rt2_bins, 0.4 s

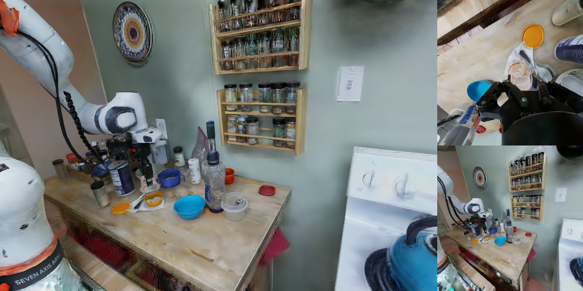R 393 59 109, -1 0 -100, 42 91 0, 55. Camera -70 -618 519, 77 54 -35, 54 -83 -9

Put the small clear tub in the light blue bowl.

0 129 121 128 128 129 123 210
